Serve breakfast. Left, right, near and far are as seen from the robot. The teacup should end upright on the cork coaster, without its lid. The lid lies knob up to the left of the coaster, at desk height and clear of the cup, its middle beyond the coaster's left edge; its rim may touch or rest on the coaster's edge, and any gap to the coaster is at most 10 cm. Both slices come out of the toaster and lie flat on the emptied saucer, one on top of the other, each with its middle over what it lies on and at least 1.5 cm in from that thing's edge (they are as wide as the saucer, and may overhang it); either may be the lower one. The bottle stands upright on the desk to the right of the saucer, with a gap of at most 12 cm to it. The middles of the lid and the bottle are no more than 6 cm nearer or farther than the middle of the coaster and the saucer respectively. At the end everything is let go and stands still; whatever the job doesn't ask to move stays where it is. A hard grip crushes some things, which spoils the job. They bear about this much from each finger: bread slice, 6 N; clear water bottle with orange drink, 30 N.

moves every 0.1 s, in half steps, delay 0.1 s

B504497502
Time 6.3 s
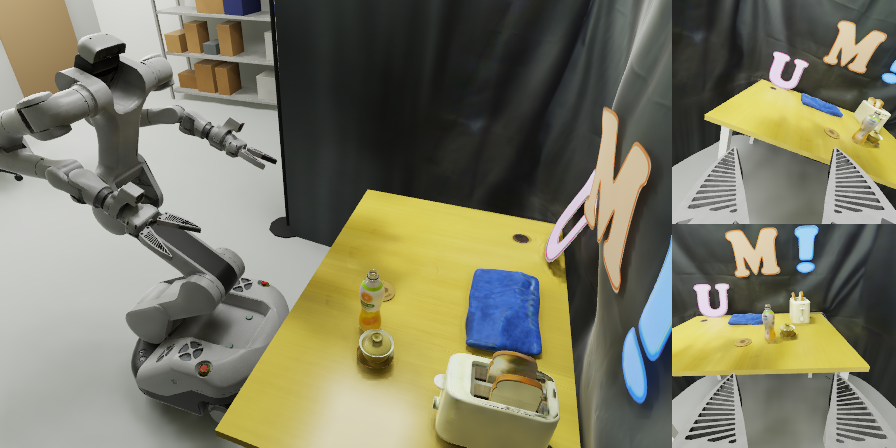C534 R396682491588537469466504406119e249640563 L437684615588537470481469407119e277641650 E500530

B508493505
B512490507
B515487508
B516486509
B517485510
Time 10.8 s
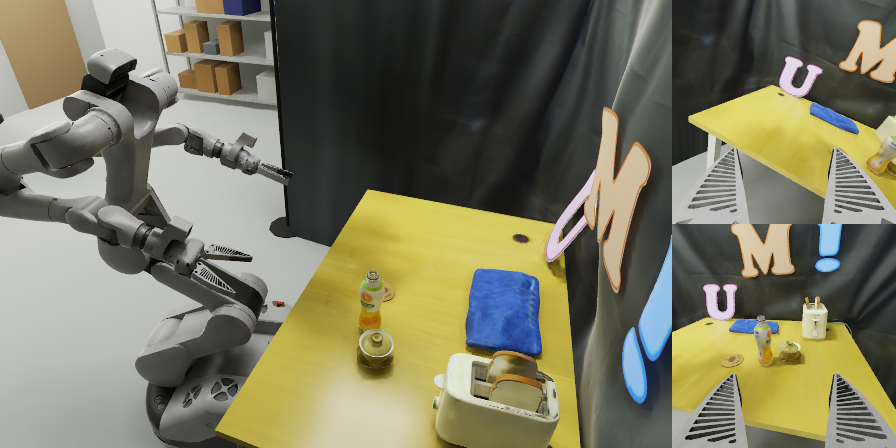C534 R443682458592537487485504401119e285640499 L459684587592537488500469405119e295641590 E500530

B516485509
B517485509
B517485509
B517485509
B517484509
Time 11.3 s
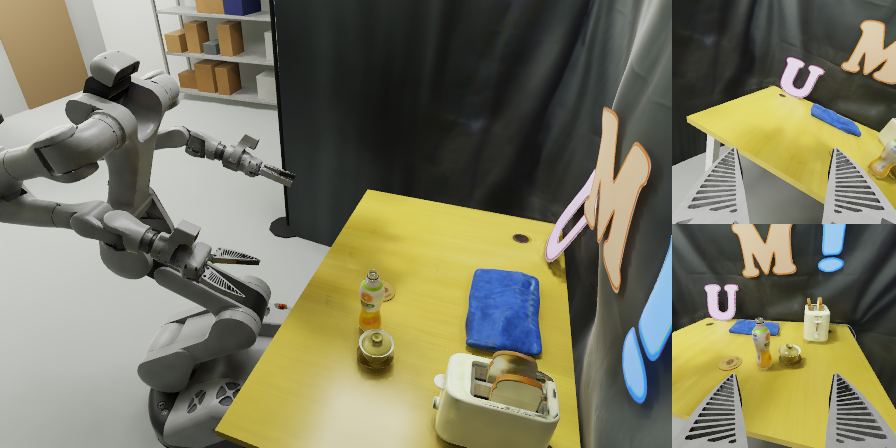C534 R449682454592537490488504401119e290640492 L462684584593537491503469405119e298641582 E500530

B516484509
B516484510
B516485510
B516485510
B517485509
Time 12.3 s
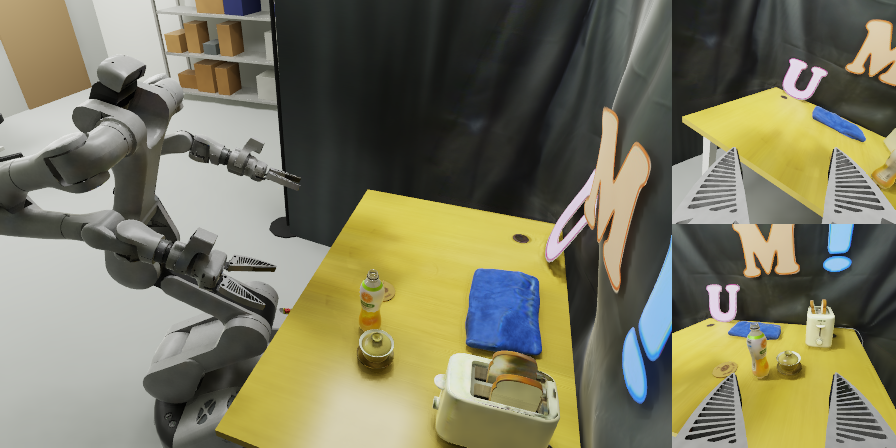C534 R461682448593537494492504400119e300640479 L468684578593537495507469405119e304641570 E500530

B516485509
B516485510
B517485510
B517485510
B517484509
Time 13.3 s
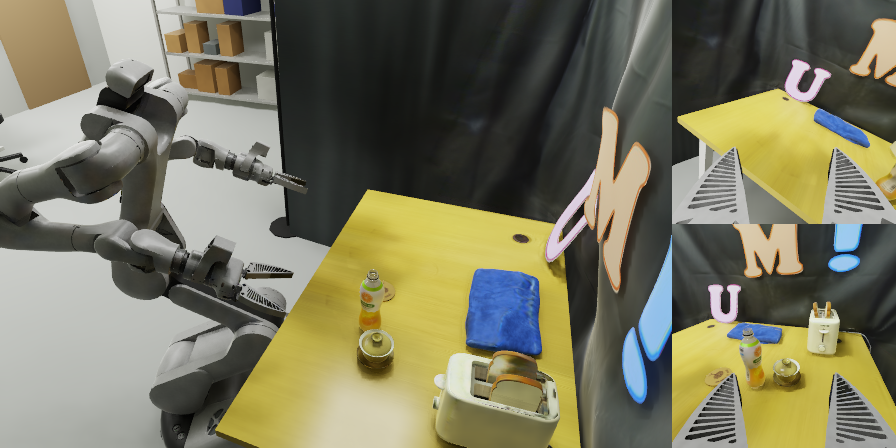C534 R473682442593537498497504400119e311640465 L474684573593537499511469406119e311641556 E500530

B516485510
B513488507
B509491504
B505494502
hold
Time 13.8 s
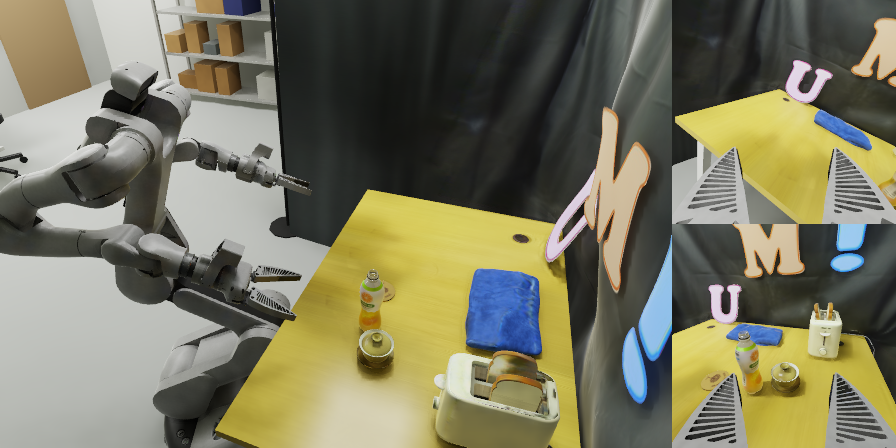C534 R479682440593537500499504400119e317640460 L477684571593537501513469406119e314641551 E500530

hold
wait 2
R520506514500494502500
R539514529498486504500
R553510537498482502493
R557510539498480502493
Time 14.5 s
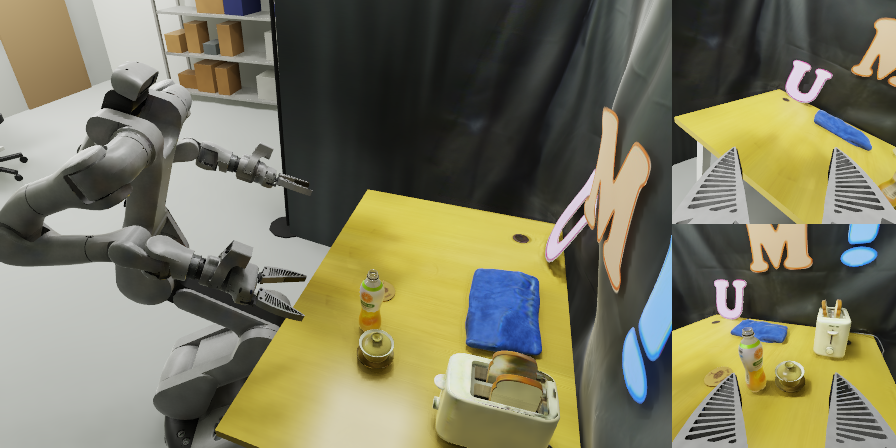C534 R484685444592540507506503400116e324650455 L477684570593537501513469406119e314641551 E500530

R557512539498480504493
R559512541498482504500
R559510541498482504495
R557510541498480502500
R538502523498488500500
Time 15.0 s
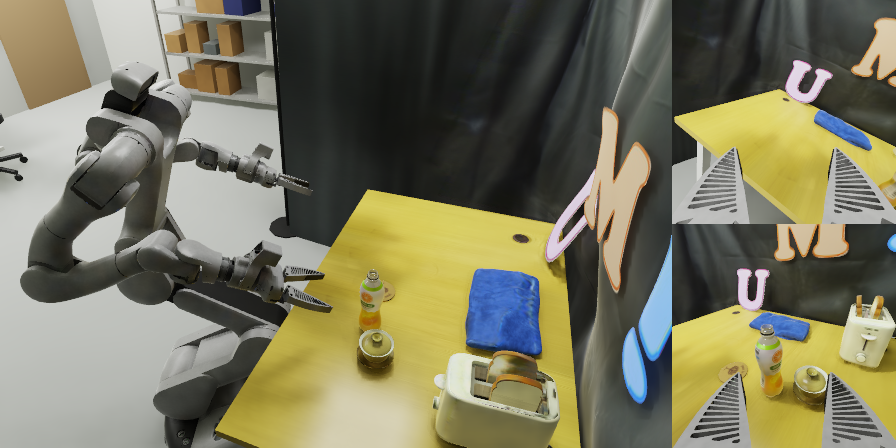C534 R496690453588544519521502402107e340668446 L477684570593537501513469406119e314641551 E500530

R532504517498490502500
R532508523500490502500
R532506521498490502500
R524504521500492502500e539516475
R520502516500492500493
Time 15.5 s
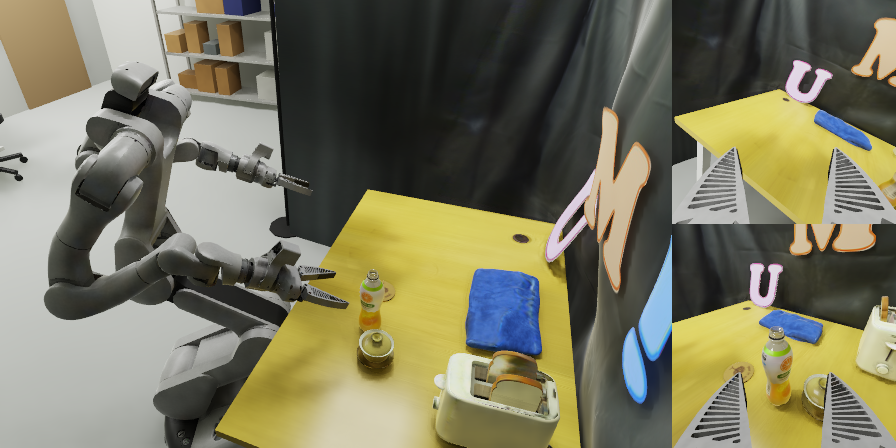C534 R504692459585546527530501405106e353675440 L477684570593537501513469406119e314641551 E500530

R518504510498494500493
R514502510500494500500
R510500512
R510502510500496502500
R510502510
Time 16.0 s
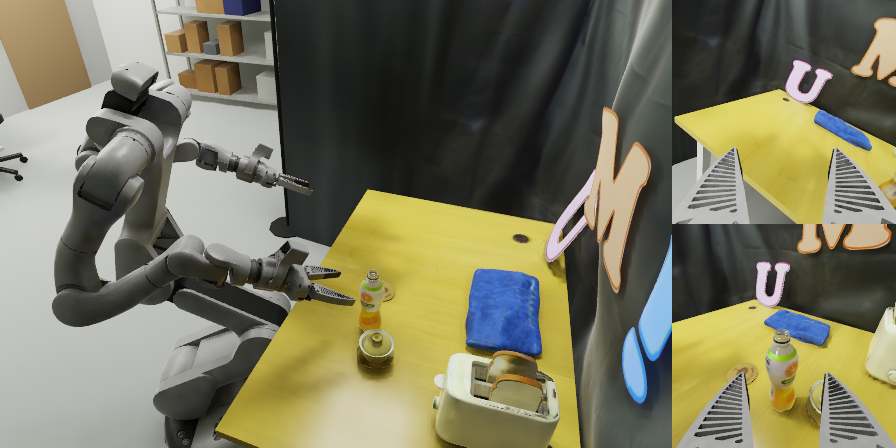C534 R507693460583547529533500406099e358677437 L477684570593537501513469406119e314641551 E500530

R510502512
R508502510500496500500
R506502506
R502498504
R500498504
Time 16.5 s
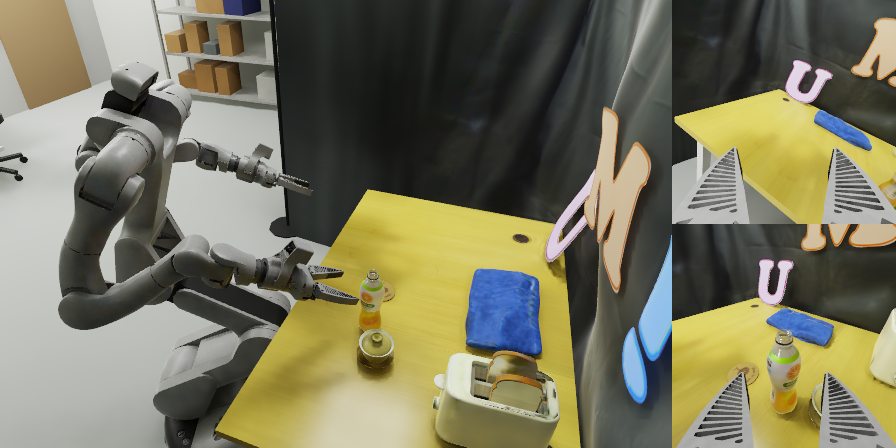C534 R509693462583547531535500406099e362678436 L477684570593537501513469406119e314641551 E500530

R500498504
hold
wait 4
R518510508
R538522515
R552526513
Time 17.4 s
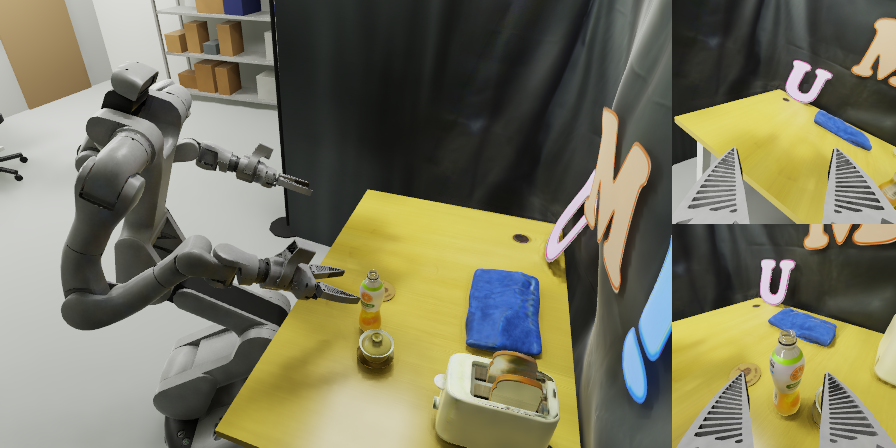C534 R511695464582548532536501407099e364679436 L477684570593537501513469406119e314641551 E500530

R558524511
R558522513500502498495
R556520511500502498495
R536512505500502498495
R526508501498502498495
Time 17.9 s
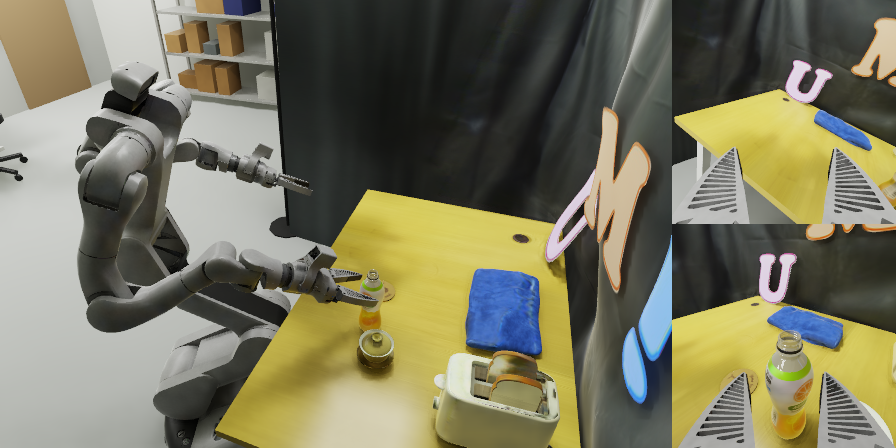C534 R523702469582547532536502407094e374682438 L477684570593537501513469406119e314641551 E500530

R528510505498502500495
R522506502500500500495
R510502496500500498495
R504500496498502498495
R500500494498502500495
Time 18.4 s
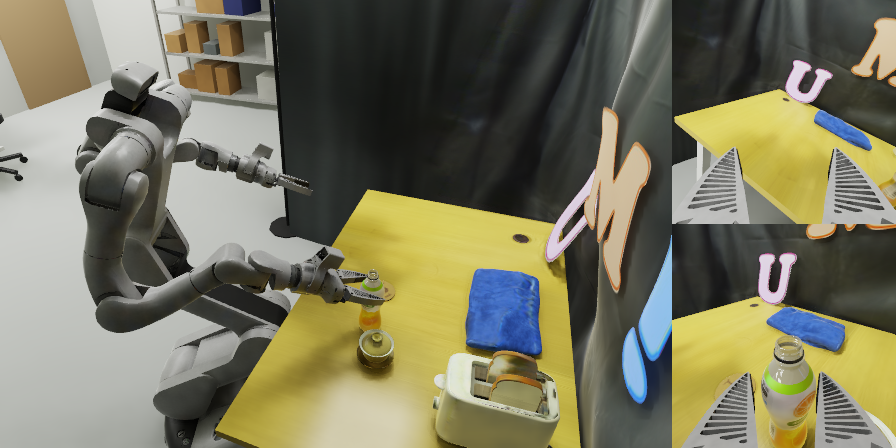C534 R527703470582547532536502407084e377682439 L477684570593537501513469406119e314641551 E500530

R498504496500500500495
R500502496500500500495
R500502496498502500495
R498502498498502500495
R498500502500500500495
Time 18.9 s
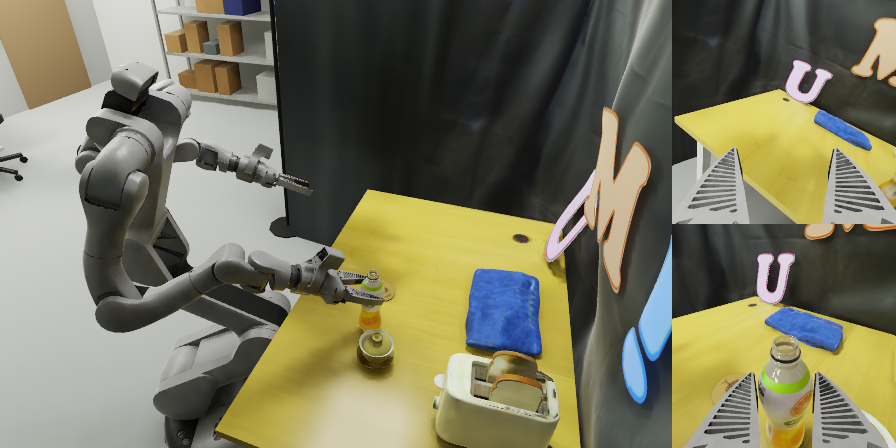C534 R527703469582547531535501406075e377682439 L477684570593537501513469406119e314641551 E500530

R500502500500500500495
R500500500500500500495
R500500500500500500495
R500486500500500500495
R500474500500500500495
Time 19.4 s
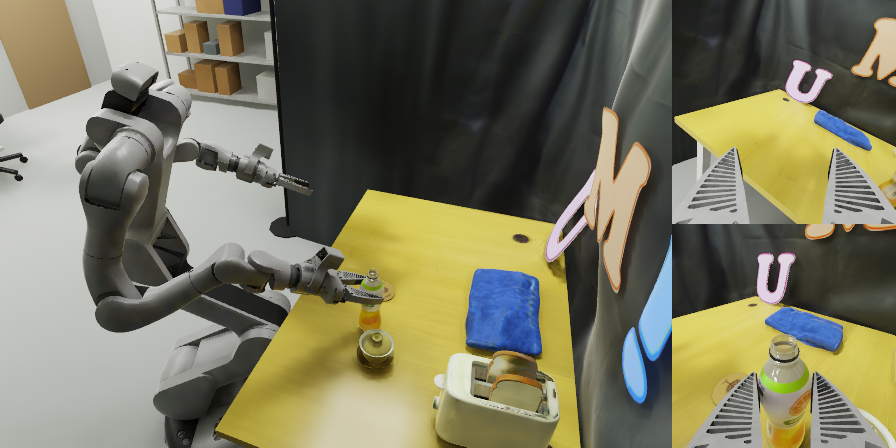C534 R527703469582547531535501406070e377682439 L477684570593537501513469406119e314641551 E500530

R504458498500500500508
R504452502
R504466504
R504482504
R504490502
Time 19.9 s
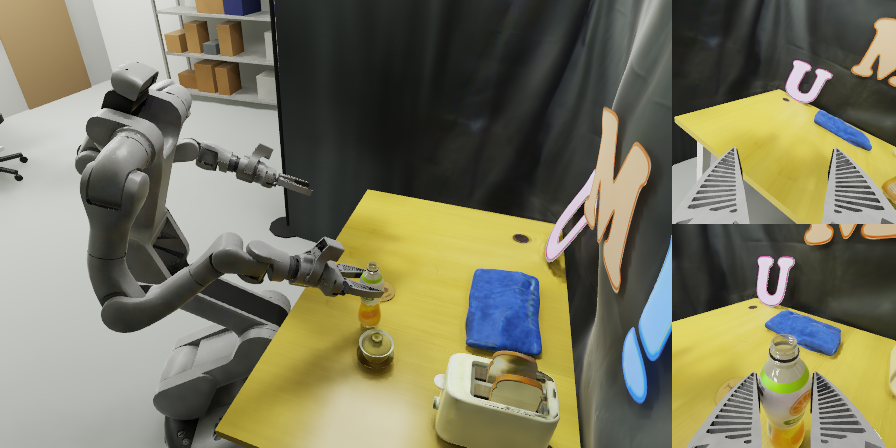C534 R527697469582548531535501406070e381682439 L477684570593537501513469406119e314641551 E500530

R502492502
R502492502
R502492502
R502494502
hold
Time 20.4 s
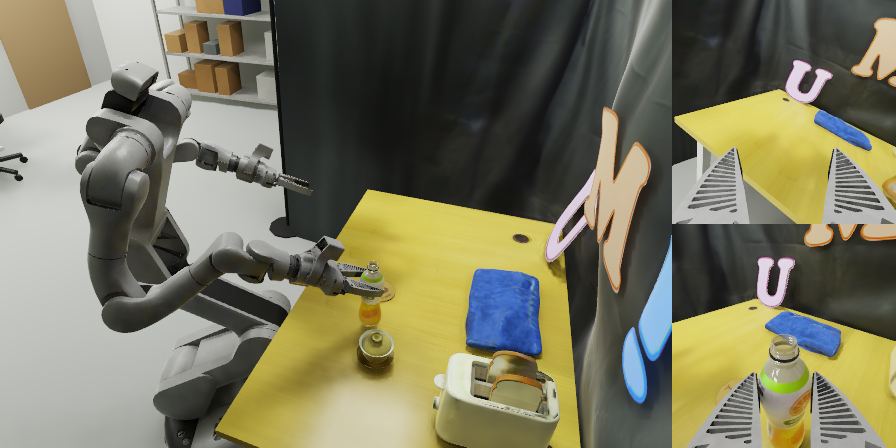C534 R527696469582548531535501406070e381683439 L477684570593537501513469406119e314641551 E500530

hold
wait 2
L511506474502508500500
L519512450506516502500
L525516435508522504500e518538580
L527514433508522502500e526542589
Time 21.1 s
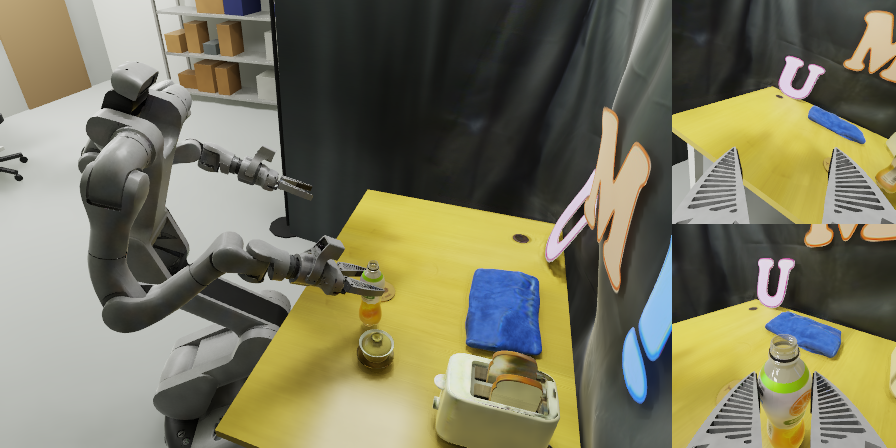C534 R527696469582548531535501406070e381682439 L479685564593538496507471404119e316645555 E500530

R482486488 L528514427510524502500
R465470475 L528516427508524502500
R455470467 L527514433508522502500
R453474463 L527514433508522502500
R453478455 L529514433510522502500
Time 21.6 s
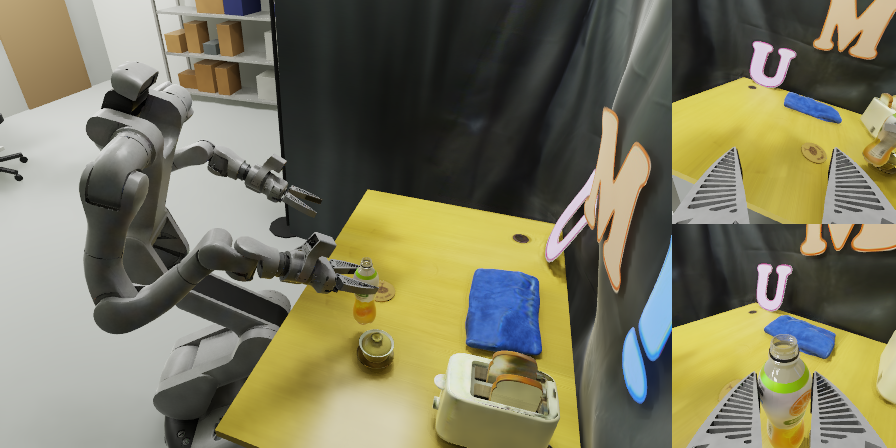C534 R520688462583547531535501406070e378682435 L486690545589541479487478403119e327658572 E500530

R457482451 L529514435510522502500
R463490447 L529514435510522502500
R467494443e465484459 L529514435510522502500
R473498439e465482457 L529512437508522502500
R479502434 L531512437508522502500
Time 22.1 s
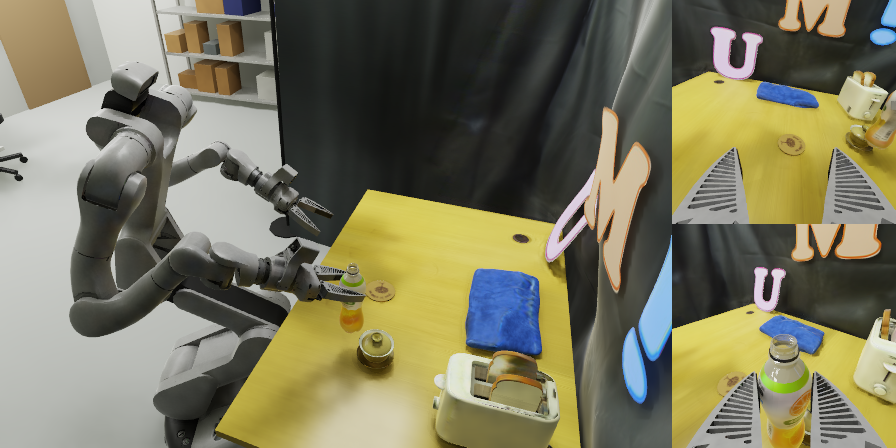C534 R512683448583547531535501406070e372679428 L492694528582546465469485406119e346669580 E500530

R481508434 L531512435510522502500
R485510434 L531512435510522500500
R489514434 L531512439510522500500e599522528
R492516432 L531514439508522502500
R499522434 L531512437508522502500
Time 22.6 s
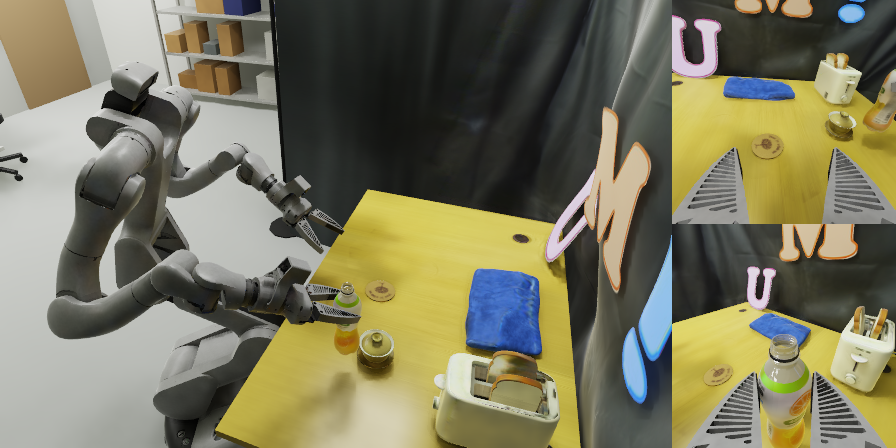C534 R510684430583547531535501406070e368676421 L499698511573551454452490413119e369677586 E500530

R507528436 L531510435508522502500
R519536440 L531510437510522502500
R525542443 L531510437510522500500
R533542449 L531510437508522500500
R535542453 L531512437508522502500
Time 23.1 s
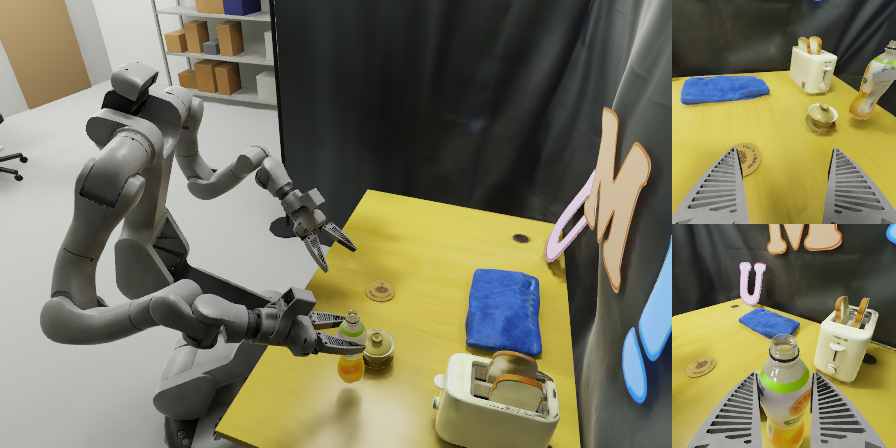C534 R514691418582547532535502406070e369674416 L504702495562556445437494423119e391678587 E500530

R529544465 L533512437508522502500
R521546474 L533510439508520502500
R510542488 L533508439508520502500
R504536494 L533508437508522502500e602458498
R500520498500498498538 L535506437508522500500e602452496
